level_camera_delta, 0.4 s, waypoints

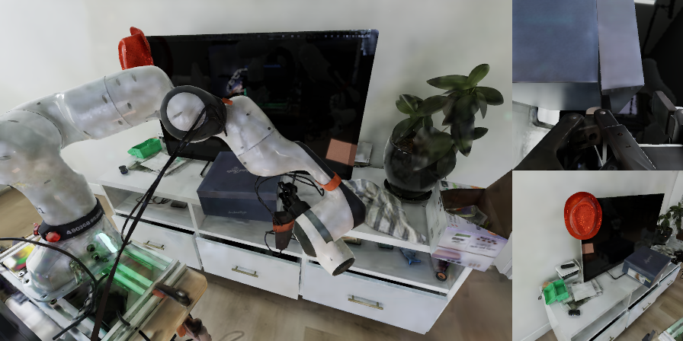R 60 550 690, -37 1 93, -3 -100 0, 43. Camera 906, -3 56 83, 100 5 0

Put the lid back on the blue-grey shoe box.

R509518498503499501500
